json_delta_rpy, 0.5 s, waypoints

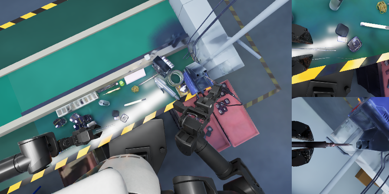R 345 -495 261, 61 -74 -28, 65 26 72, 15. L 187 167 65, 9 -41 -91, -98 -22 1, 23. Camera 281 -134 902, 9 0 -100, -11 -99 -1

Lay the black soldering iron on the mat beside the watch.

{"right": {"position": {"x": -2.4, "y": 16.4, "z": -0.9}, "rotation": {"roll": 8.4, "pitch": 6.7, "yaw": 3.9}, "grip": 0.00}, "left": {"position": {"x": -0.1, "y": -0.1, "z": 0.0}, "rotation": {"roll": 0.0, "pitch": 0.1, "yaw": 0.1}, "grip": 0.26}}
